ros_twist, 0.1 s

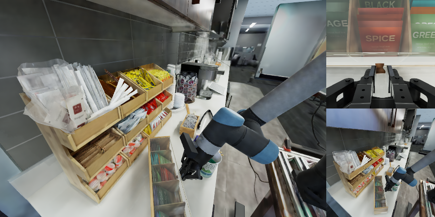R 489 234 53, 34 26 -90, 61 -80 0, 15. Camera 418 536 504, 42 -77 -47, -87 -49 2

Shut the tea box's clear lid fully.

twist: {linear: {x: 0.001, y: -0.001, z: 0.004}, angular: {x: 0.00, y: 0.00, z: 0.00}}
gripper: {position: 0.000}
